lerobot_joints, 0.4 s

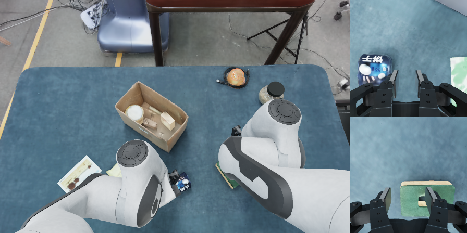R joints -4 2 3 -148 1 150 12, 443 -253 106, -1 1 -100, -85 -53 0, 46. L joints -15 0 -19 -155 -28 151 97, 313 13 83, -14 -17 -98, -49 87 -8, 24. Camera 247 -25 866, 39 1 -92, 1 -100 0
{"right_j1.pos": -3.7, "right_j2.pos": 2.2, "right_j3.pos": 3.2, "right_j4.pos": -148.0, "right_j5.pos": 0.8, "right_j6.pos": 149.5, "right_j7.pos": 11.5, "right_grip.pos": 54, "left_j1.pos": -15.0, "left_j2.pos": 0.1, "left_j3.pos": -19.3, "left_j4.pos": -155.4, "left_j5.pos": -27.8, "left_j6.pos": 151.3, "left_j7.pos": 96.6, "left_grip.pos": 28}

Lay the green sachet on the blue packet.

{"right_j1.pos": 0.2, "right_j2.pos": 0.0, "right_j3.pos": 6.9, "right_j4.pos": -151.7, "right_j5.pos": 2.3, "right_j6.pos": 150.9, "right_j7.pos": 18.3, "right_grip.pos": 55, "left_j1.pos": -11.2, "left_j2.pos": -5.2, "left_j3.pos": -14.9, "left_j4.pos": -160.4, "left_j5.pos": -31.4, "left_j6.pos": 144.2, "left_j7.pos": 107.6, "left_grip.pos": 0}
